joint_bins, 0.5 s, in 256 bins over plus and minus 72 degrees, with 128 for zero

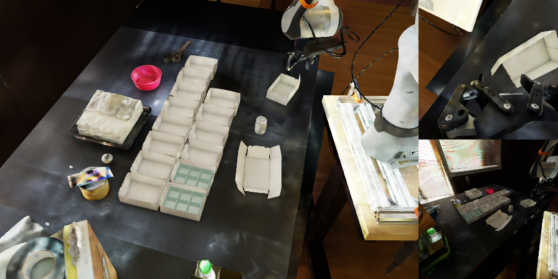R joints 0 17 -52 -150 36 158 -16, 219 -359 68, 0 0 -100, 92 38 0, 81. Camera 580 717 916, -1 -65 -76, -100 1 0

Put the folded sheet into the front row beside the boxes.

109 141 152 134 151 133 109 234
